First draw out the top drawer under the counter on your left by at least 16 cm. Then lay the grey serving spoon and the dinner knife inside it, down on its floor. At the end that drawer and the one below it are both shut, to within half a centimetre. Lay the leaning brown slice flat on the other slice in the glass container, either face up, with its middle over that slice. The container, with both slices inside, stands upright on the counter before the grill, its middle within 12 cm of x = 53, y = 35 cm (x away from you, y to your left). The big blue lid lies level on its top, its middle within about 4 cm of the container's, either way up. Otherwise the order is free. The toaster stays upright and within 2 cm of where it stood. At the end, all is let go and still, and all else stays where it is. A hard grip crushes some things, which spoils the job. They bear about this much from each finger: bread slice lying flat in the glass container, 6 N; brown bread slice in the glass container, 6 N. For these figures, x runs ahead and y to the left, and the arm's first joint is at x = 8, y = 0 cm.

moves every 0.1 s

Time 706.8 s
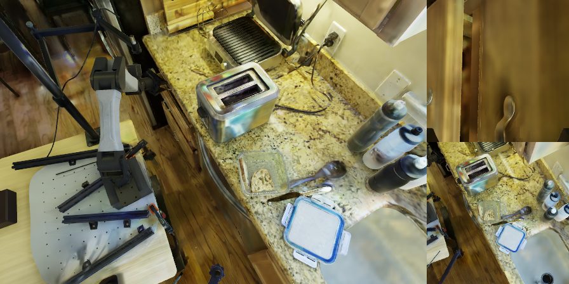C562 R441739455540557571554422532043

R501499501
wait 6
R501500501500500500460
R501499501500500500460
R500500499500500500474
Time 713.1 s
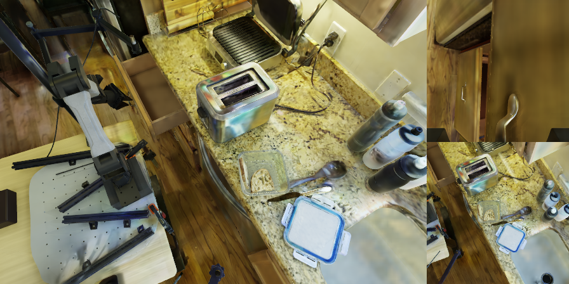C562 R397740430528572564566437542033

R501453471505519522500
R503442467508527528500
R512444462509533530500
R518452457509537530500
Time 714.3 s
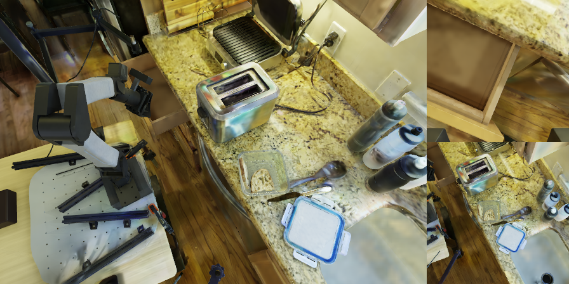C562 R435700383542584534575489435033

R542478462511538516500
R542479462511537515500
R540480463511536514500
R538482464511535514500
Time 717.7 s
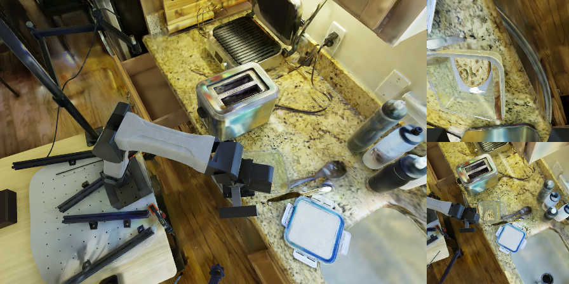C562 R522667316523595520403524497033

R496533511501498506500
R496540512501498507500
R499537510501499505500
R500534508500500503500
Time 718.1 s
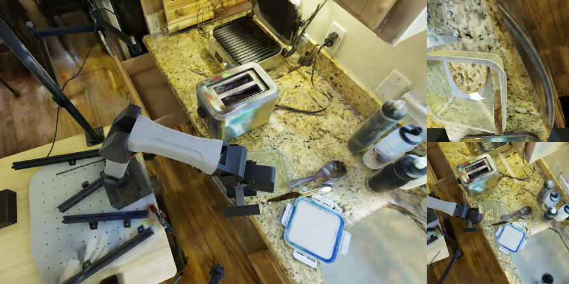C562 R524675318521596521403523495033

R497527507500500504500
R497523506500500503500
R499521504
R499521503500500501500
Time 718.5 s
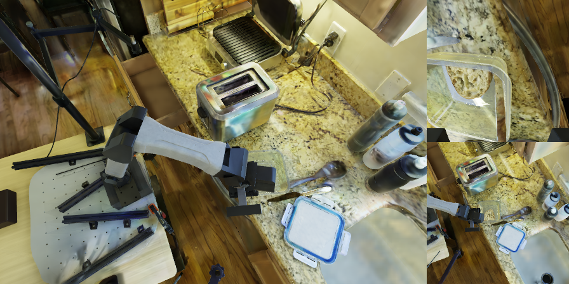C562 R526681319523595521403524496033

R497520504
R496519504500499502500
R496518505
R497519505
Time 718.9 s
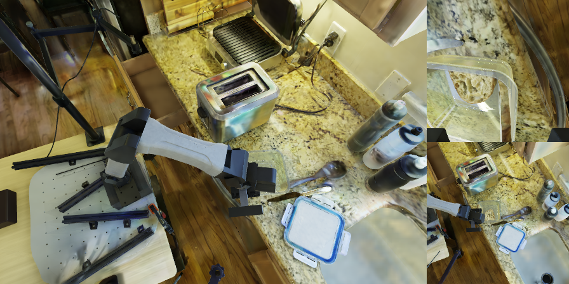C562 R528683319525595520404526496033

R496518505500499503500
R494516504
R493513504
R492512503
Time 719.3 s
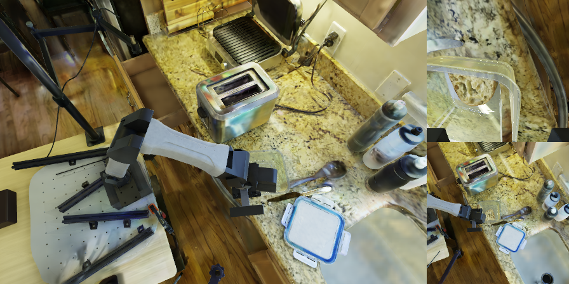C562 R529685320525595520404526495033

R492512503
R492512503
R492511503
R493509503
R496505501
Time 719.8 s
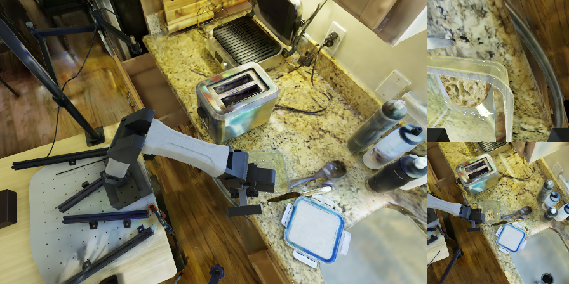C562 R527687321522595521403524495033

R498502500
hold
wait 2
R500500499499501499484
R500500499499501499484
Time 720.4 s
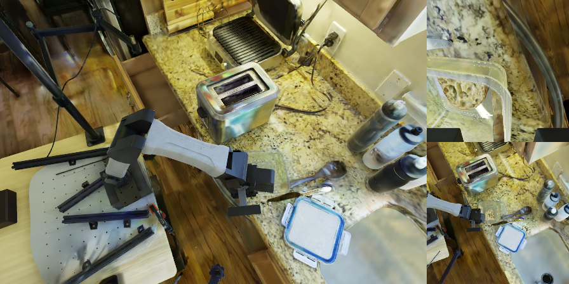C562 R527688321522595521403523495017

hold
R500496500
R501496500
R501496500
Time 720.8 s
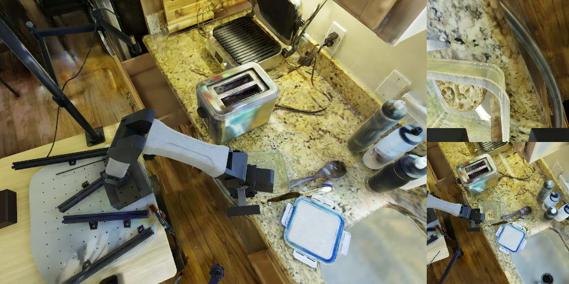C562 R527689321522596520403523496017

R501496500
R501496500
R501496500500500499492
R500496500500499499492
R500496500
R500496500
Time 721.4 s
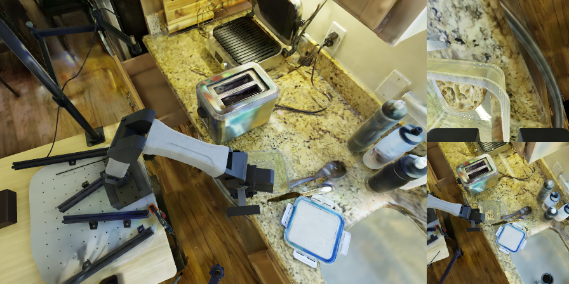C562 R527688321522596520403523496007

R501496500
R501496500
R505489498500500498500
R511481495499500496500
R512473495500500492500
R513469495500500489500
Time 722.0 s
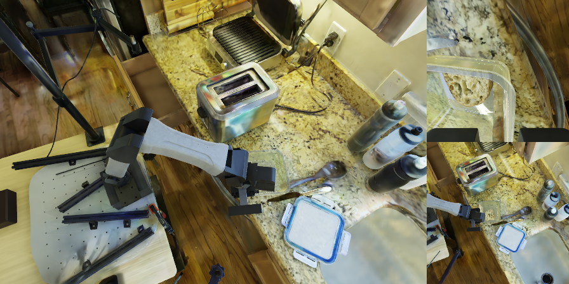C562 R528685320523595520403524496007

R509476497501499491500
R508484498501499494500
R507493497501499496500
R507495497501499497500
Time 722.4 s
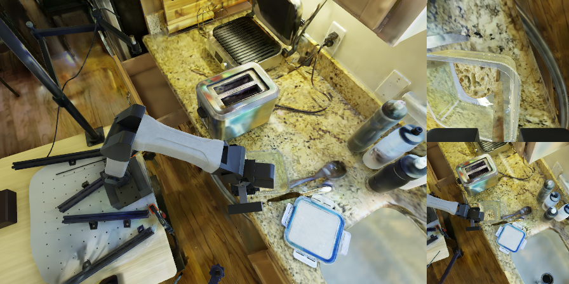C562 R528681321528594520404529495007

R507495497501499497500
R507495497501499497500
R506496497
R504499497
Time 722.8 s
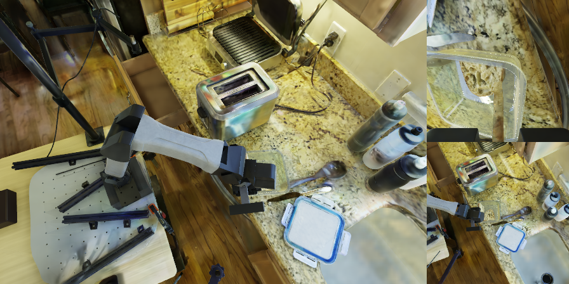C562 R529679320530593521405531495007

R502501498
R501502499
R501503500
R501503500
R500504500
R500504500
R500504500
R500504500
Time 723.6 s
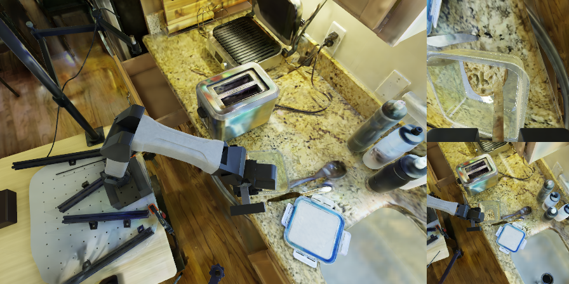C562 R530679320531593521406532495007

R500504500
R500502500
hold
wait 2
R495505500501501498500
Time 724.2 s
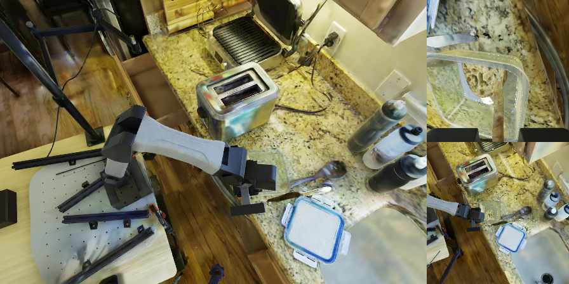C562 R531679320531593521406533495007

R490510500502501496500
R489513499503501493500
R491509499503501489500
R499501499503500484500
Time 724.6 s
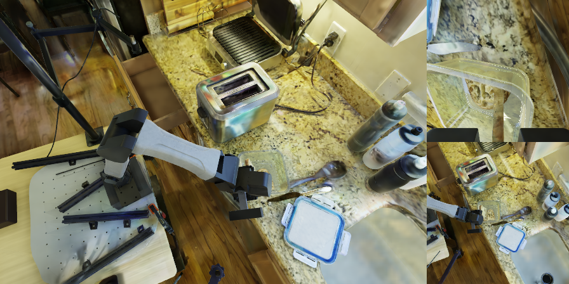C562 R532685318542588521410544496007

R499500500503500483500
R499505501503499484500
R498510502503500486500
R499512502504500487500
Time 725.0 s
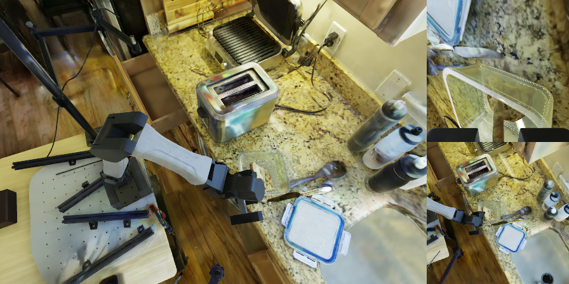C562 R537688317559578522421561496007

R498511502504500489500
R495510502504501493500
R499503501502501494500
R504496499500501492500
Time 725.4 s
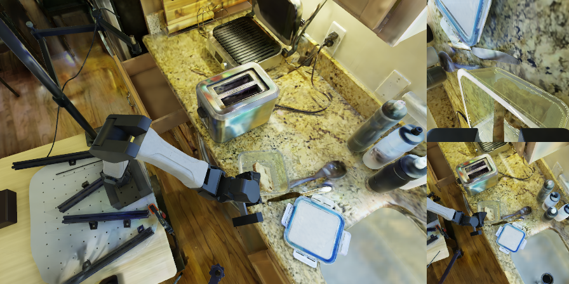C562 R541687316572565523434575495007

R502497500501501495500
R494505502
R490509503503501504500
R490509503503501504500
R490509502503501504500
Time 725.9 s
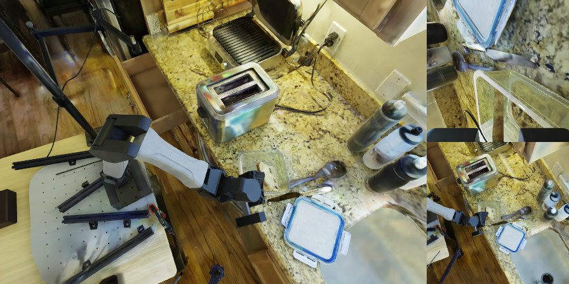C562 R543685315575562522438578494007

R490509502503501504500
R491508502502501503500
R494504502
R497500501
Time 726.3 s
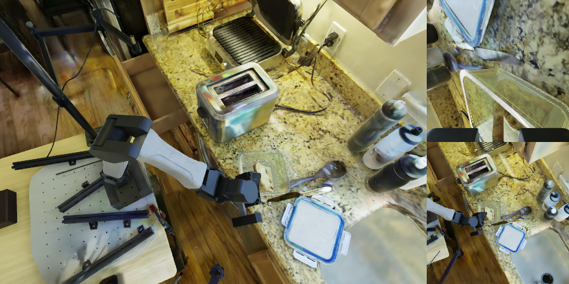C562 R540688316573564523435576497007

R500497500
R500496500
R500496500
R500497500
R500497500
R500497500
R501496500
R501496500
R501496500
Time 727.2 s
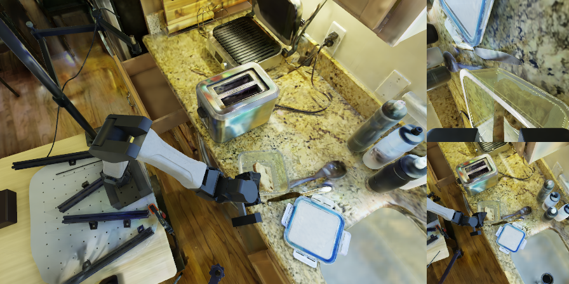C562 R540688316573564523435576497007

R501498500
hold
hold
hold
R500500500500500500513
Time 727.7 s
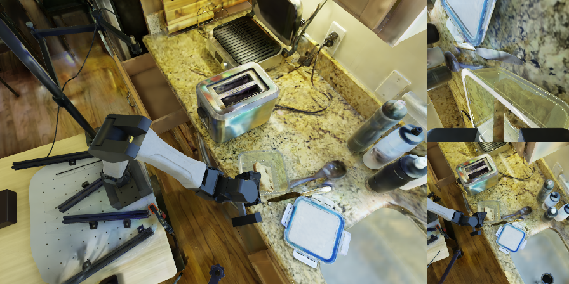C562 R540688316574564523435576497011

R501500500500500500513
R501500500500500500506
hold
hold
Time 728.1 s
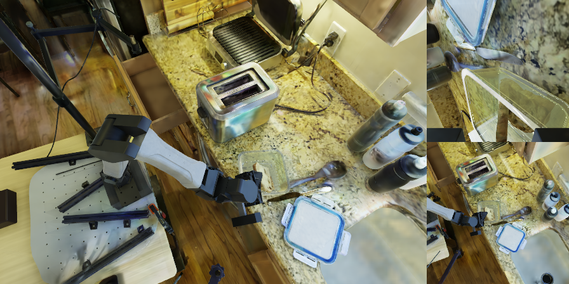C562 R540688316574564523435576497019

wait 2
R496491498500500499500
R491483497499500498500
R486475495
R483472494498500499500
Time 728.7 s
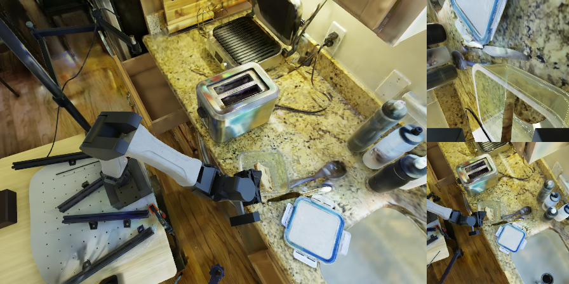C562 R538681315575563522436577497019

R485479496496500504508
R490486498495500509508
R494491498494501514510
R497489497492501514505
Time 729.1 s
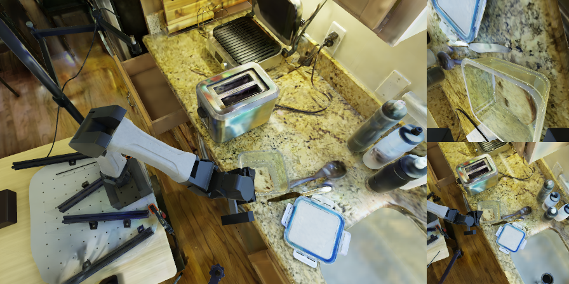C562 R531678315563575521424565499031

R496490499492501515509
R495495500492501517506
R495499500492501518510
R496503499493501519506
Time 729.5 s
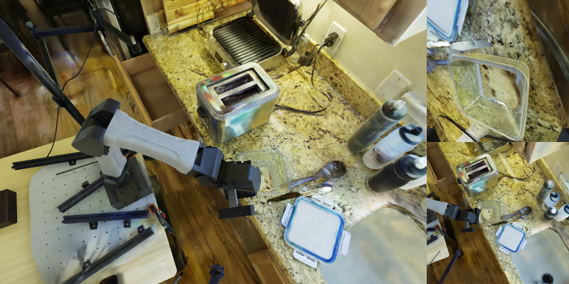C562 R527674316546587516412547497043

R499509498494500514500
R500511497496500508500
R499511498497500506500
R496511500499500507500
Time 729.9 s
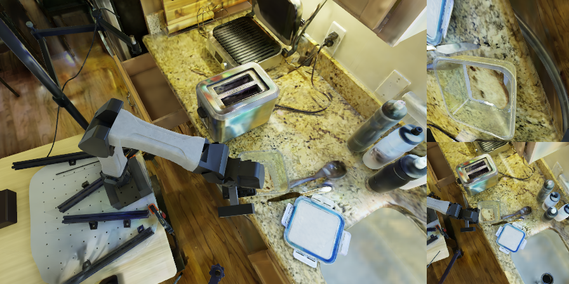C562 R524675316537592514408538496045

R496510501499499506500
R497510501500499506500
R497509501500499506500
R499509501500499505500
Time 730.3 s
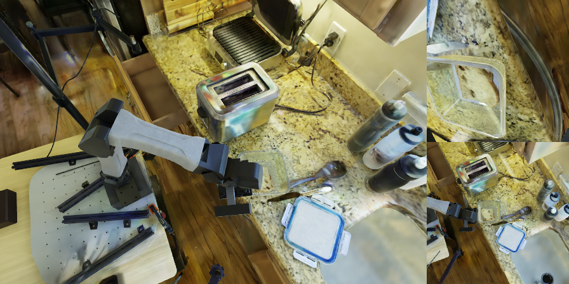C562 R521676317533593514406533497045

R502508500499499503500
R504507500
R504507500
R504507500
R504507500
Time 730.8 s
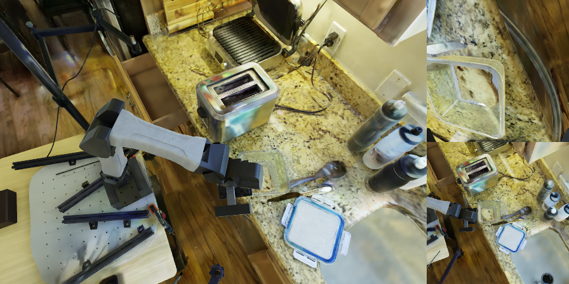C562 R522676317532594514405532497045

R503506500
R502504500
hold
hold
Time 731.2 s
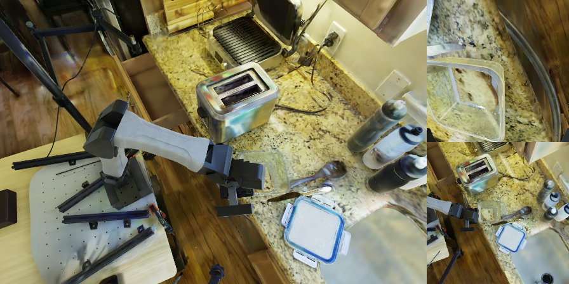C562 R522677316531594514405531496045

hold
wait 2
R496515502501499502500
R494530504501499505500
R492536504501500506500
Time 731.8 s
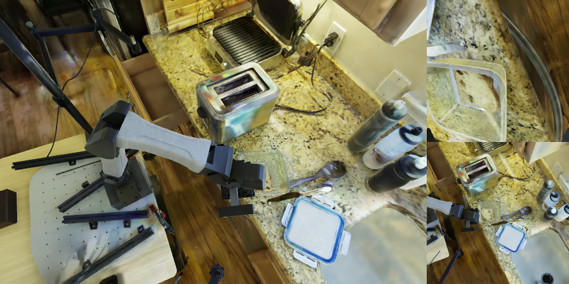C562 R523680317530594514405531495045

R493542505502500507500
R497538504501500504500
R500533503
R496525503
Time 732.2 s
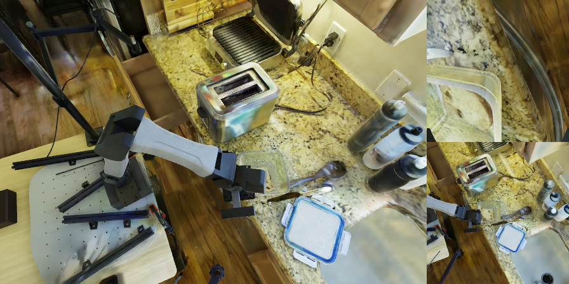C562 R524689317528595514405529494045

R497521503501501502500
R500519502500501501500
R500518502500501501500
R498518503501502501500
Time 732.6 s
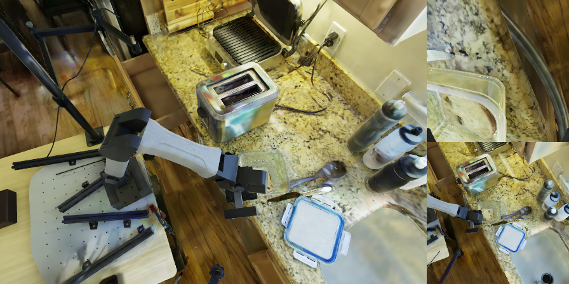C562 R527692318530594514405531494045

R498517502
R497517502
R498518502501502502500
R498516502
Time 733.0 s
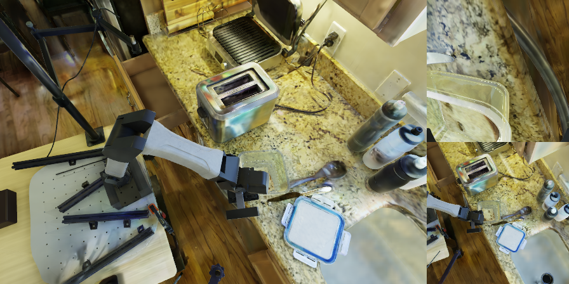C562 R529695318532594513406533493045

R496513502
R493511502501502502500
R493510502501502502500
R492510502501502503500
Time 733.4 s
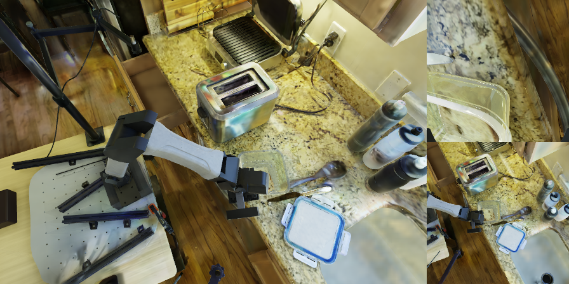C562 R528697318531594513406533493045

R494507501501502502500
R498503500
hold
hold
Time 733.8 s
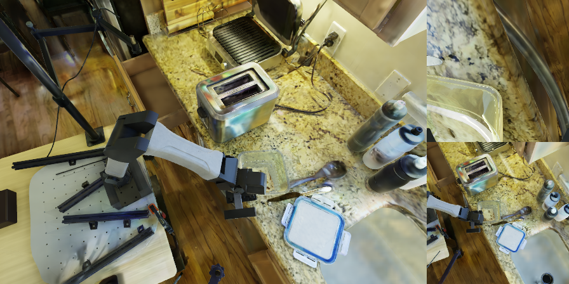C562 R527698318530594514405531495045

hold
R500500500500500500460
R500499500500500500460
R500499500500500500471
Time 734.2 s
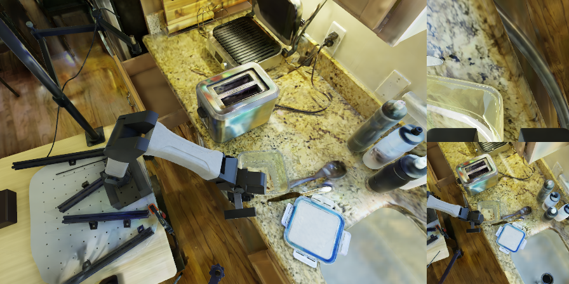C562 R527698318530594513405531495007

R500499500500500500492
R499499500500500500495
R499499500500500500495
R499499500500500500495
R502490498500500498495
R504480496500500497495
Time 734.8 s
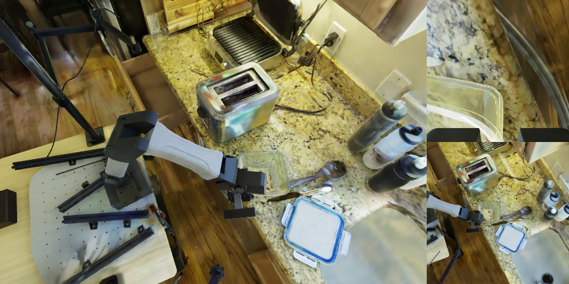C562 R527698318530594513405531496006

R500472496500499498495
R498465497500499499495
R504465496500499496495
R510467495499499493495
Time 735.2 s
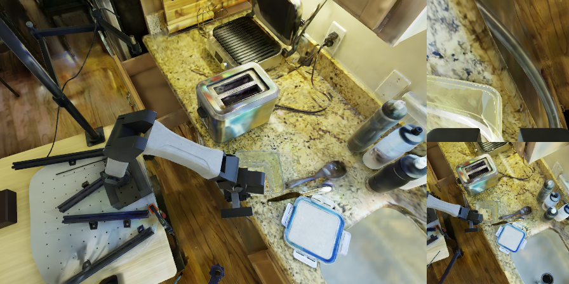C562 R523697319523596514403523496006

R513470495499499491495
R514470495499499491495
R513470495499499491495
R514470495499499491495
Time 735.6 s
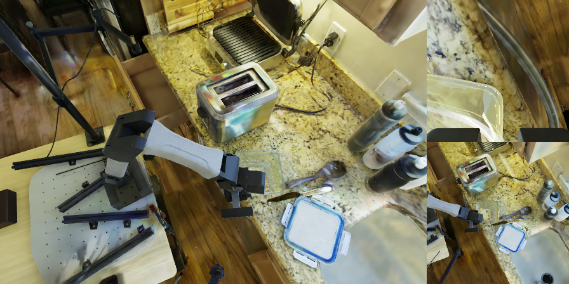C562 R523696319523596514403524495006

R512473496499500491495
R514475498500500491495
R512477501501499492495
R510484502502499494495
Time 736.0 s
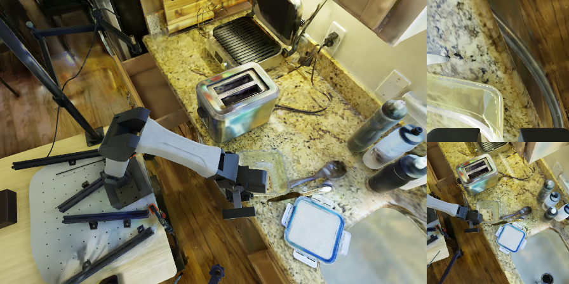C562 R526691317528595512404529495006

R505492503502499497495
R501500504
R500502503
R500502502
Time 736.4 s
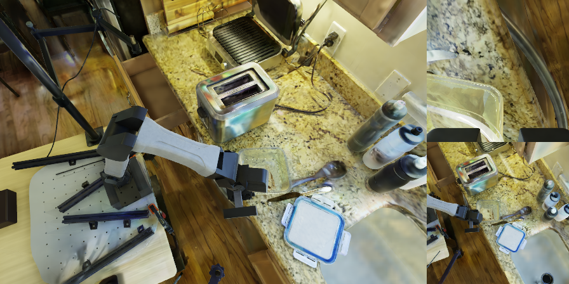C562 R526689317530595513405530495006

R500503502
R500503501
R500503501
R499503501
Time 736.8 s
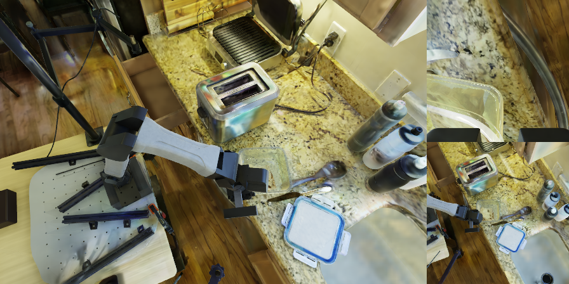C562 R526689317530594513405531495006

R499503501
R499503501
R499503501
R485502500
R471501498501501502495
R445499496501502502495
R428495493
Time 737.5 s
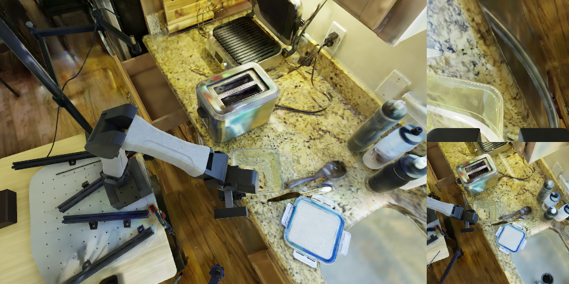C562 R517689317529595514405530496006

R423491490499502499495
R425491490499502498495
R426493494499500498495
R425497497499499499495
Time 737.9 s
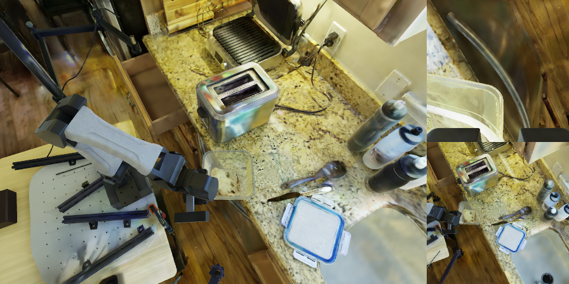C562 R494683312535593510406535500006

R424500508499493500495
R426501518499488500495
R431502536500479501495
R436502548501474502495
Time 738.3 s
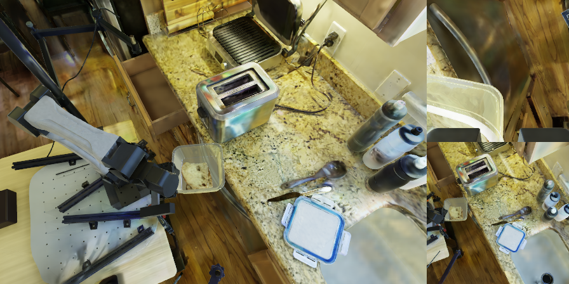C562 R470680317537593510408537489006

R441503561503469504495
R443504571505465507495
R447505569505467509495
R450507562504472512495
